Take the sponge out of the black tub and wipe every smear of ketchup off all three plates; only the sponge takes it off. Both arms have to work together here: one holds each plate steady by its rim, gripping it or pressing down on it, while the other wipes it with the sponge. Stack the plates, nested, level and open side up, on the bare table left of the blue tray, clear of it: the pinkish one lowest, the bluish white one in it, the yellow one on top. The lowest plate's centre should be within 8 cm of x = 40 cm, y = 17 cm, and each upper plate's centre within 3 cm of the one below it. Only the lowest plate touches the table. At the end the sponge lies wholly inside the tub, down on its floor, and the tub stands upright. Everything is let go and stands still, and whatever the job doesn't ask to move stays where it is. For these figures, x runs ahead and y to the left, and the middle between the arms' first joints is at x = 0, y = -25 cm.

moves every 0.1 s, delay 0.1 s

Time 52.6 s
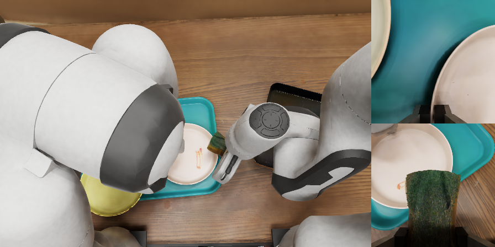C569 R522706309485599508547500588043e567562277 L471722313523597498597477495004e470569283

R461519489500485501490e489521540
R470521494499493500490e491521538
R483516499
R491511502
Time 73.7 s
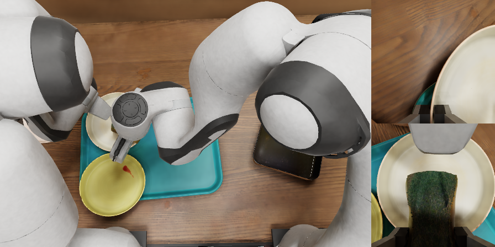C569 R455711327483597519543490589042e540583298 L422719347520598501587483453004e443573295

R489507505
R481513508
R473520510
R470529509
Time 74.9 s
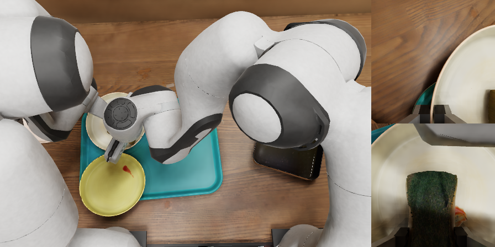C569 R450721330485597520544489589042e535592303 L422719347520598501587483453004e443573295

R501508535
R494509520
R488512504498498502490
R481515485497498501490
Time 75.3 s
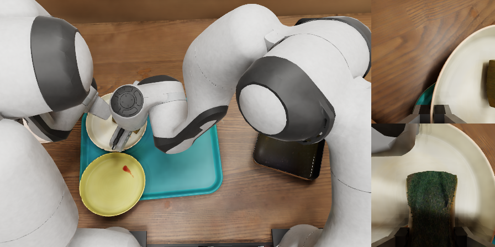C569 R453720338485596522545487588042e537592304 L422719347520598501587483453004e443573295

R476516474497498501490
R476515472498498501490
R477514475
R490513490
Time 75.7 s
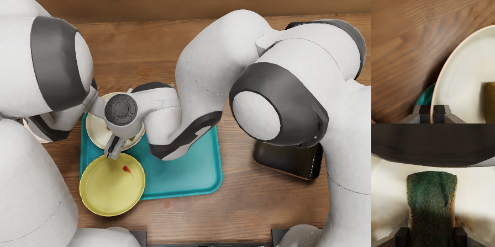C569 R448721331484597520544489589042e534593303 L422719347520598501587483453004e443573295

R502512504
R511510521
R516508532
R512507535
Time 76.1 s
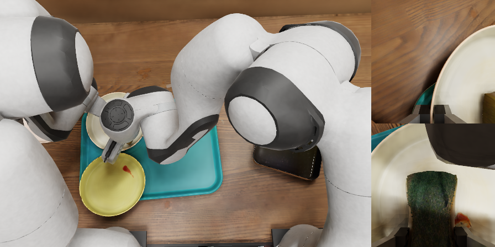C569 R448722330485597521545488589042e533593303 L422719347520598501587483453004e443573295

R507506535
R503501523
R500497511
R499485496497498501490
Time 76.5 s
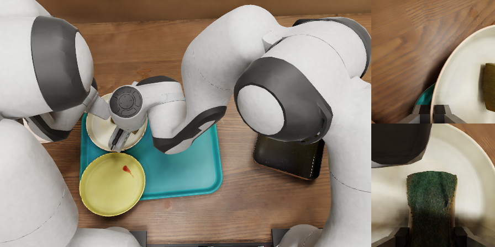C569 R452720338484596522545487588042e537592304 L422719347520598501587483453004e443573295

R500472486497498501490
R515464478498498500490e515464477
R531460474e521454469
R551468466496498497490
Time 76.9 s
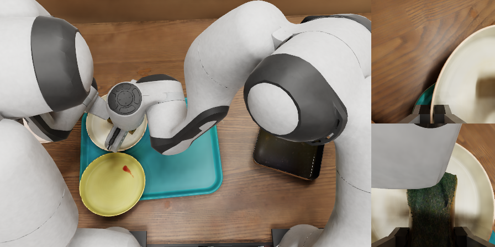C569 R452714335482596520545490588042e540588302 L422719347520598501587483453004e443573295

R563476459493498497490
R569486456490498497490
R570492456489498498490
R559495462490499499490 L499491499
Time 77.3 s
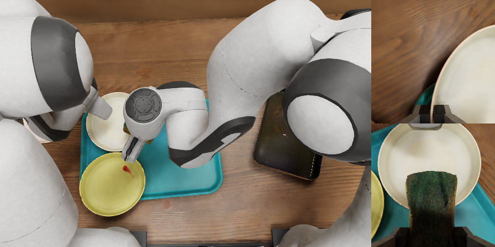C569 R468707324487598515545492589042e547576294 L422719347520598501587483453004e443573295

R548495469492499500490 L499483499
R532494478495499500490 L497468499494499496497
R520494485496498501490 L497453499489499492497
R509494493498498502490 L496450500487498489497
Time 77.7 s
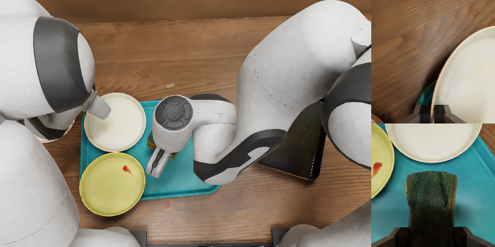C569 R483707314490599508545498589042e555570289 L421717347520598496586481452003e443572294

R502495498498498503490 L495451502488498488498
R498496501499498503490 L498464501492498491498
R496496503499498503490 L501477500495498495498
R495497503499498503490 L504487500498498497498
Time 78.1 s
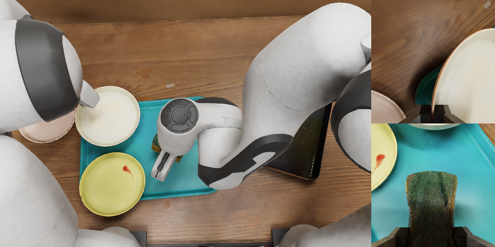C569 R485707312490599507545498589042e556569287 L418707347528595485584468456003e442568289

R495497503499498503490 L505491499
R496497503499498502490 L505491499
R498498502 L505491499
R499499501 L504491500
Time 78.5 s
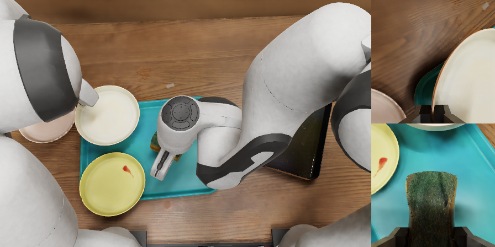C569 R484706313488599506544500590042e556569287 L418706347529594484584467457003e442568288

L503491501
L502493501
L501495500
L500498499
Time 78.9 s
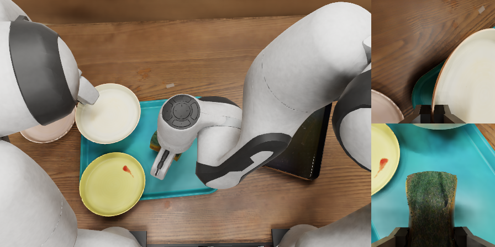C569 R484706313488599506543500590042e556569287 L419704348530594484584466458003e442567287

L500501498
L500502497
L500503497
L500502497
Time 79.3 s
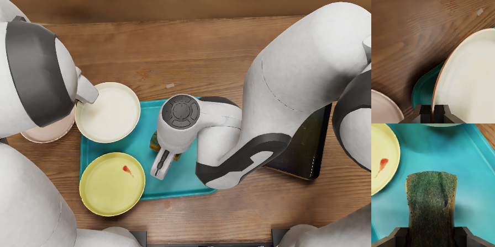C569 R484706313488599506543500590042e556569287 L419703348531594485584466458003e442567286

L500502498
hold
hold
hold
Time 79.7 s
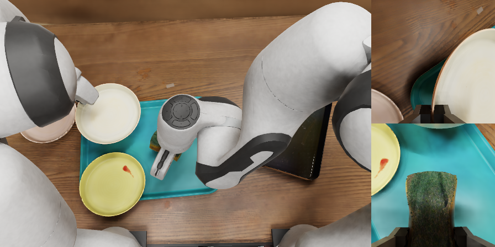C569 R484706313488599506543500590042e556569287 L419704347531594484584465458003e441567286

hold
L495501501
L492501501
L478501502500499500498
L466501504500498500498
L445501507500497500498
L429501509500497499498
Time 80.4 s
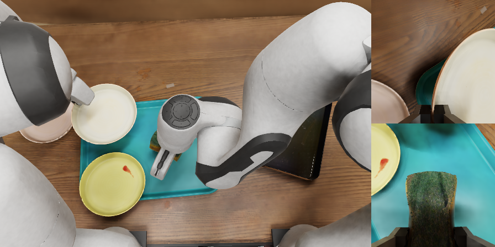C569 R484706313488599506543500590042e556569287 L415703346531594485585466460003e439567287

L416503511499497499498
L409507513498497499498
L408510514498497499498
L410512516498497499498
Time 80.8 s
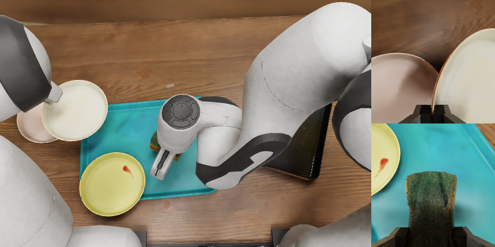C569 R484706313488599506543500590042e556569287 L393701347533594489587466466003e433570289

L423519515498498499498
L434526515498499499498
L456534514
L473540514e479539530
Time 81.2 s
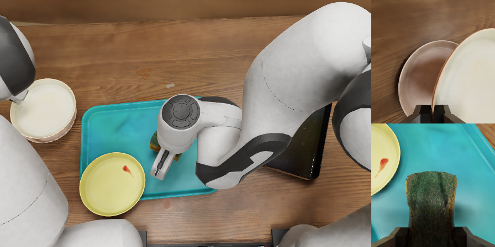C569 R484706313488599506543500590042e556569287 L370703348533594489589465471003e424577296

L487539514500502498498e484534526
L495536514501502497498
L496530513502502498498
L496525513503502499498
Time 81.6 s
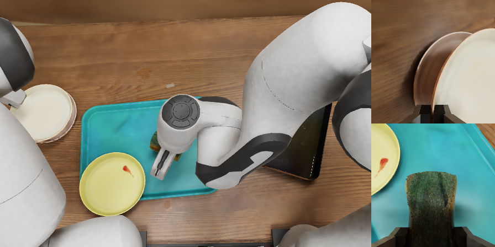C569 R484706313488599506543500590042e556569287 L366712348534593486589464472003e420584301

L495521513503501499498
L495518512503501499498
L495516512504501499498
L495515511504501499498
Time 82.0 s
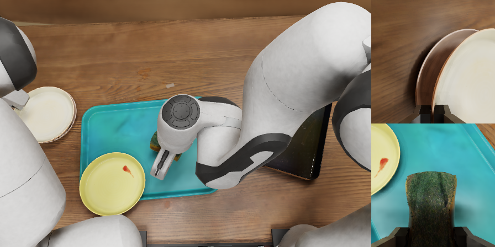C569 R484706313488599506543500590042e556569287 L366716349534593485589463472003e419586303

L496514511504501499498
L496512511503501499498
L496511511503501499498
L496511511503501499498
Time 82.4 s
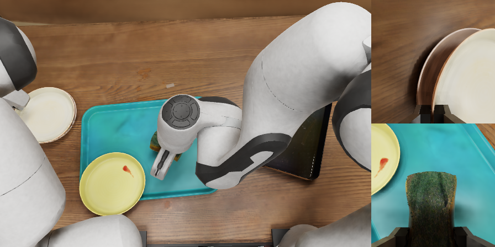C569 R484706313488599506543500590042e556569287 L366717349534593486588463471003e418587304

L496510509
L497508506
L498505503
L499500501
